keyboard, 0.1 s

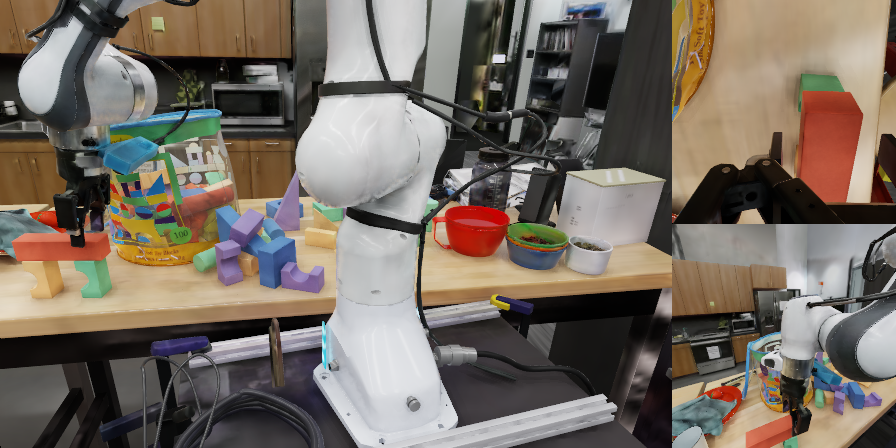R -442 305 705, -14 99 0, 4 1 -100, 68. Camera 421, 0 37 93, 100 0 0

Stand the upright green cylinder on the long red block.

> d16 r15 s5 e1
